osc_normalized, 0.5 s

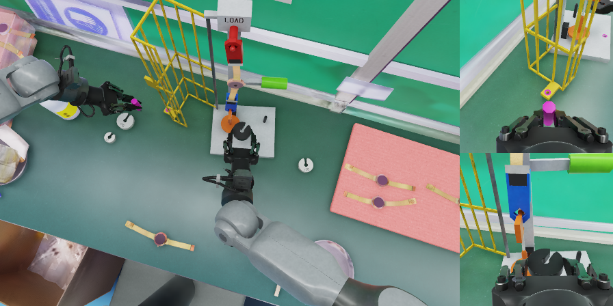R 572 -92 109, 84 20 -50, 22 -97 -1, 54. L 569 226 100, 30 -57 -77, -88 -47 0, 17. Camera 295 -137 997, 23 7 -97, 28 -96 0

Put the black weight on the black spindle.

[0.027, -0.083, -0.007, 0.000, 0.000, 0.000, 0.71, 0.000, 0.000, 0.000, 0.000, 0.000, 0.000, 1.00]
